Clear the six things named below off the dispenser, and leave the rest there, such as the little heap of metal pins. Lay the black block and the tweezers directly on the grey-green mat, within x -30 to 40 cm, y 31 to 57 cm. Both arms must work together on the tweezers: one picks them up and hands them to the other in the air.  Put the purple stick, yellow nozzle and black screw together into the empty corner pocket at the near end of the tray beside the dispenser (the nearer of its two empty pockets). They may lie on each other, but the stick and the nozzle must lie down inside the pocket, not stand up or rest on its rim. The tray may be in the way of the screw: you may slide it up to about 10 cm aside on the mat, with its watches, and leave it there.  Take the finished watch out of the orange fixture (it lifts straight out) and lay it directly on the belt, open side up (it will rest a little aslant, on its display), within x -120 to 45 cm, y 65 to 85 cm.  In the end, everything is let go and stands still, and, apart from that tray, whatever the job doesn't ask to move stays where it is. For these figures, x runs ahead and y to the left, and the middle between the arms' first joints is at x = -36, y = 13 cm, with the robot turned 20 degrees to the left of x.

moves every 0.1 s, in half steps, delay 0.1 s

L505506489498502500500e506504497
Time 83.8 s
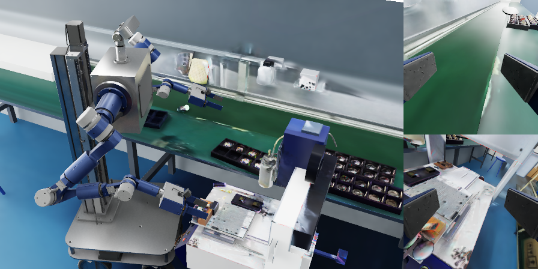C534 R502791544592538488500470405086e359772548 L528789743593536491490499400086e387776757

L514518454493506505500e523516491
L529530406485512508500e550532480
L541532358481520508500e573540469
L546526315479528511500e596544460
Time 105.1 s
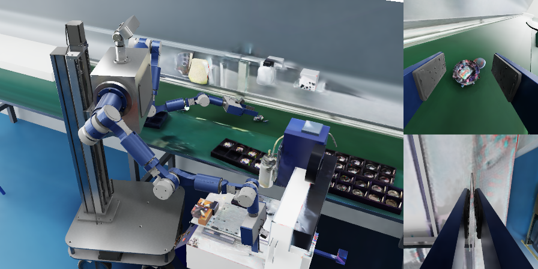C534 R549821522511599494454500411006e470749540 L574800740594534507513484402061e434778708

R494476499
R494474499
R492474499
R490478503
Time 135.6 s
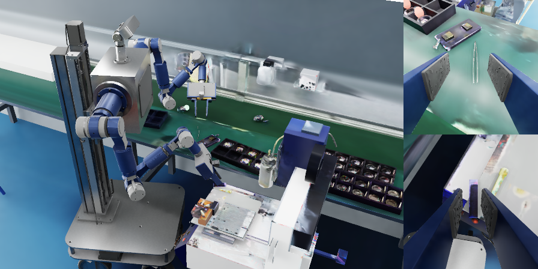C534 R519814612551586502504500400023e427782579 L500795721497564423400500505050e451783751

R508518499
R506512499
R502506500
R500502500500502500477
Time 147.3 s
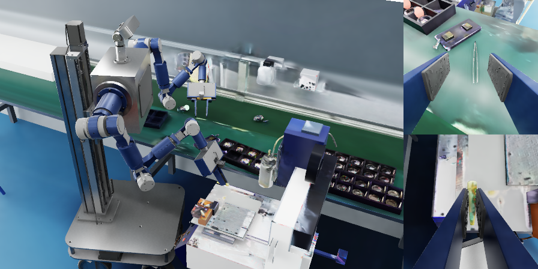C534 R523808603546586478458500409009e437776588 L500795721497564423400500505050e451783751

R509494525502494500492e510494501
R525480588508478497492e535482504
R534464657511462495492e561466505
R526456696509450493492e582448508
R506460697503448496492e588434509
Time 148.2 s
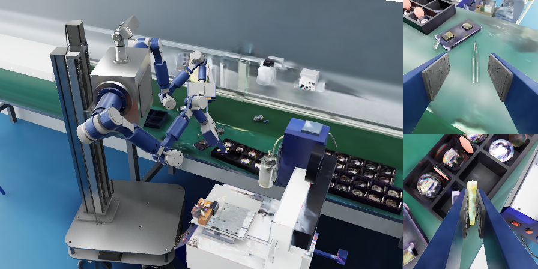C534 R525800658550586506511501401009e460757590 L500795721497564423400500505050e451783751

R499500512e512484502
hold
hold
hold
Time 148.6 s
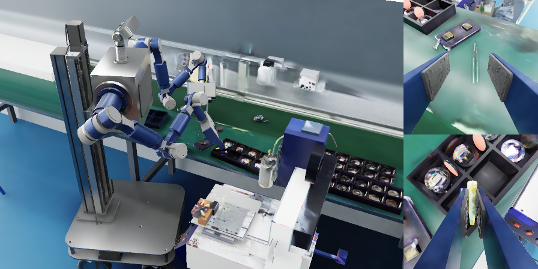C534 R525800660550587505512499401009e463753591 L500795721497564423400500505050e451783751

hold
R500506502
R500510504
R500518504
R500524504
R500524500
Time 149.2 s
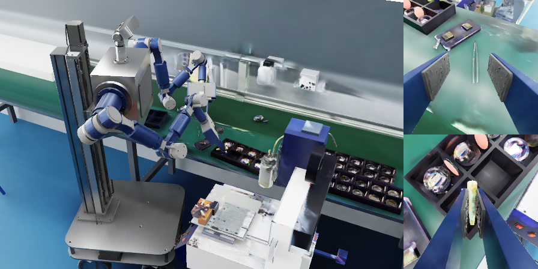C534 R525803660550586505512499401009e463754591 L500795721497564423400500505050e451783751

R501522496
R501516496
R500510498
R500504500500502500514
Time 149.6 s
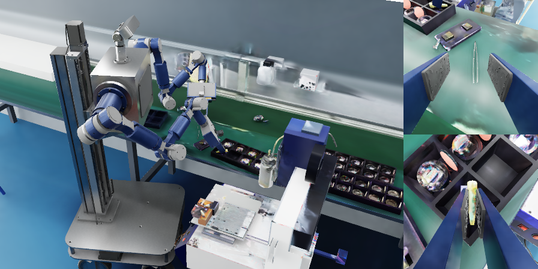C534 R525806660550586506513499401009e462755591 L500795721497564423400500505050e451783751

R500502498500502500511
hold
hold
hold
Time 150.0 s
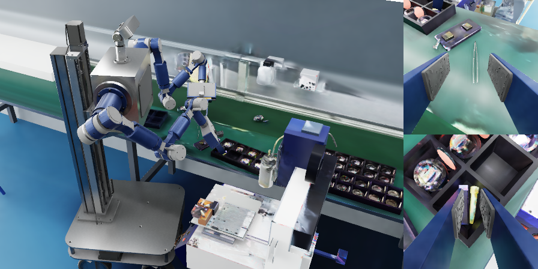C534 R525807660550586505512499401020e462755591 L500795721497564423400500505050e451783751

hold
R500494502
R499490504
R499482504
R500476504
R502474500500500500504
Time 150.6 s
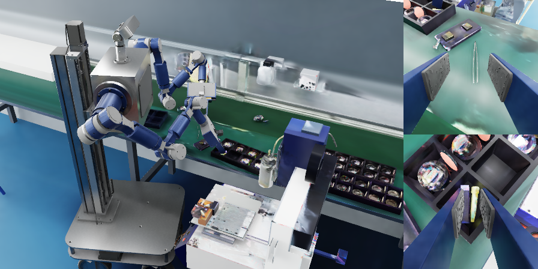C534 R525804660550586505511499401020e462754591 L500795721497564423400500505050e451783751

R501474494
R505476489
R508478487
R510480485
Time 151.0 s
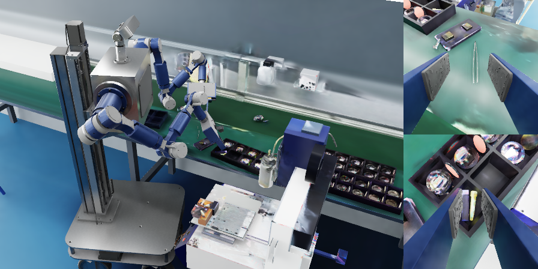C534 R526799659550586505512499401023e464753591 L500795721497564423400500505050e451783751

R510482483
R510482483
R510480483
R510480483
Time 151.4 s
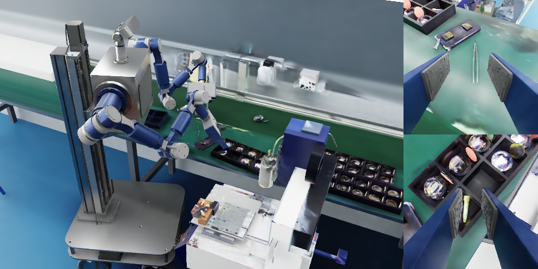C534 R528795656550586505512499401023e465752589 L500795721497564423400500505050e451783751

R510482483
R508486487
R507488491
R503494496
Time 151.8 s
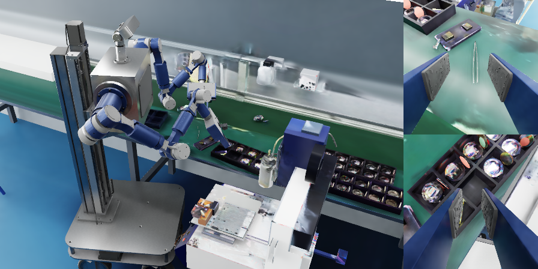C534 R529792653550586505512499401023e467751587 L500795721497564423400500505050e451783751

hold
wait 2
R506498499502500498500e498506498
R520494500506500497500e490514501
R538494495512502499500e481524506
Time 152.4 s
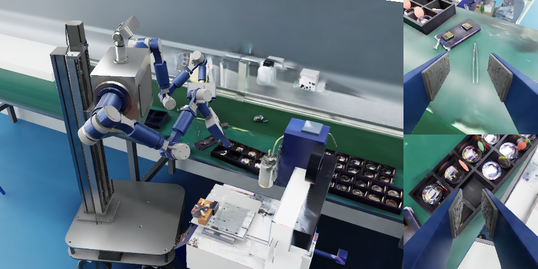C534 R532790653551586507512501401023e466752587 L500795721497564423400500505050e451783751

R556496479514504496500e471534510
R569504453511508495500e465538512
R573520424507514495500e459540513
R570538395502516498500e457540513
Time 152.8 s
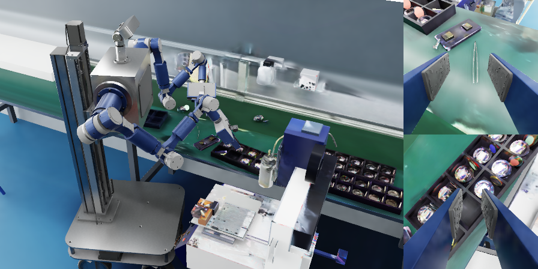C534 R546791643555583511507508401023e459759589 L500795721497564423400500505050e451783751

R557556372496518500500e457538513
R539570360492518501500e457534511
R519572365488516503500e463530507
R503562391489514505500e472520505
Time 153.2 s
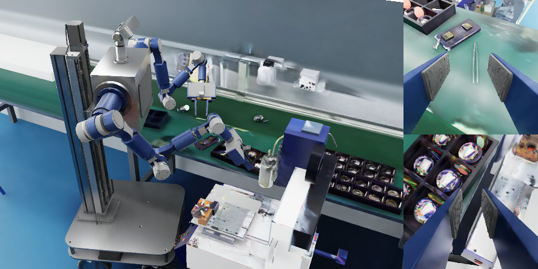C534 R555804615555584499495502400023e452766591 L500795721497564423400500505050e451783751

R498540434494508503500e482512504
R497516474e492506501
R499502494
hold
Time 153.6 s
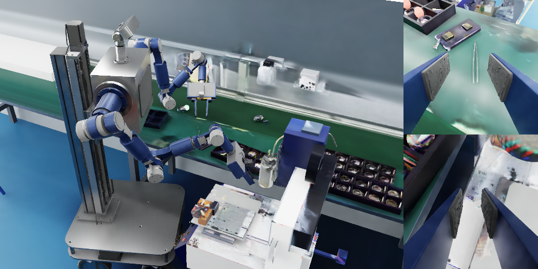C534 R555809606554584495491500400023e448768592 L500795721497564423400500505050e451783751

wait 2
R502506500
R504512500
R506518497
R508522497
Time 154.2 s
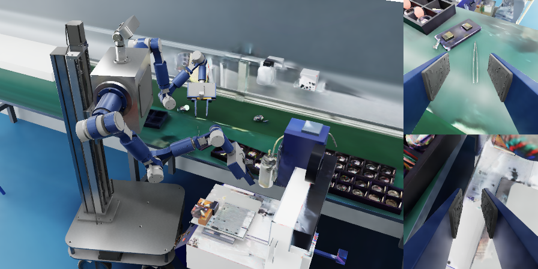C534 R555810606554584495492500400023e449768592 L500795721497564423400500505050e451783751

R509526495
R509526495
R509526495
R510526497
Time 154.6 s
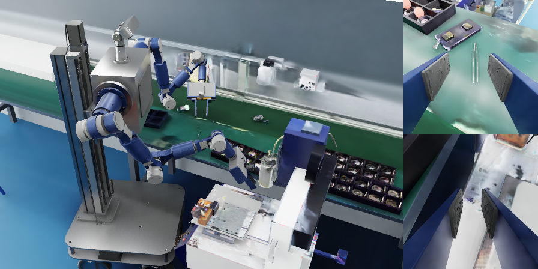C534 R557816606554584495492500400023e449769590 L500795721497564423400500505050e451783751

R510524497
R510524497
R511524495
R511520495
